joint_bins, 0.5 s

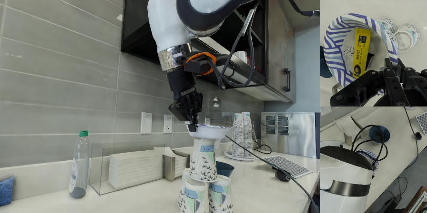R joints 9 3 19 -102 -23 92 32, 506 161 270, -2 -42 -91, -3 91 -42, 12. Camera 232 524 283, 76 -65 8, -65 -76 6

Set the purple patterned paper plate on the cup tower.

128 127 128 127 129 130 127 9
